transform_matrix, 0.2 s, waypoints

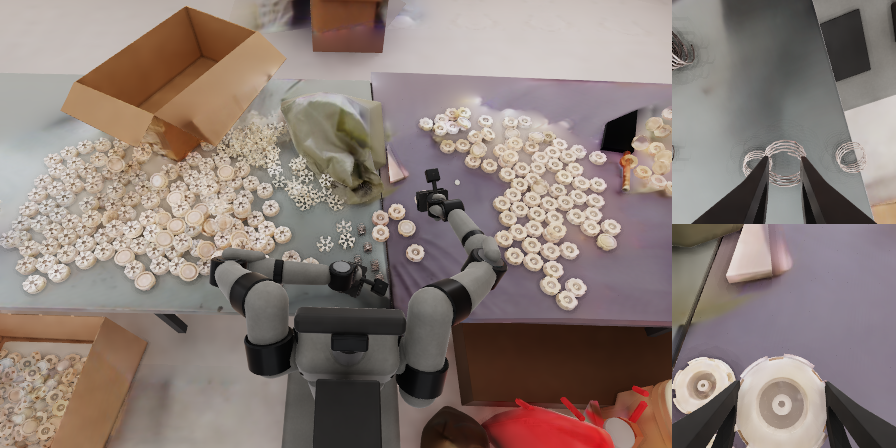R 627 -280 110, 70 15 -70, 21 -98 0, 52. L 273 -26 75, -3 -9 -100, -94 35 -1, 20. Camera -188 19 1233, 52 1 -85, 3 -100 0
right matrix: 0.682 0.210 0.700 0.627 0.146 -0.978 0.151 -0.280 0.716 -0.001 -0.698 0.110; gripper: 0.052
left matrix: -0.348 -0.937 -0.026 0.273 -0.933 0.349 -0.090 -0.026 0.093 -0.007 -0.996 0.075; gripper: 0.020

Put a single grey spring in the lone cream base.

right matrix: 0.677 0.271 0.685 0.619 0.194 -0.963 0.189 -0.247 0.710 0.005 -0.704 0.120; gripper: 0.041
left matrix: -0.339 -0.940 -0.033 0.291 -0.936 0.340 -0.085 0.007 0.091 0.002 -0.996 0.084; gripper: 0.013
